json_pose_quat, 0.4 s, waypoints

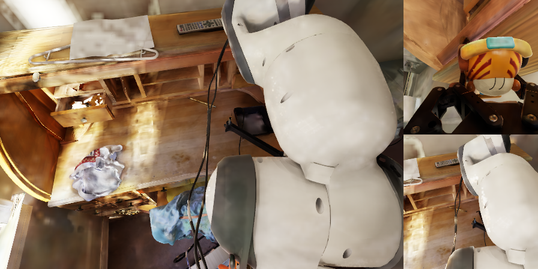R 565 584 680, 65 23 -72, -32 95 1, 70. Camera 3 179 1026, 26 42 -87, 85 -53 0
{"arm": {"position": [0.565, 0.584, 0.680], "rotation": [0.368, -0.150, 0.915, 0.068], "gripper": 0.070}}

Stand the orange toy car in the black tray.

{"arm": {"position": [0.505, 0.501, 0.692], "rotation": [0.359, -0.342, 0.867, 0.056], "gripper": 0.030}}
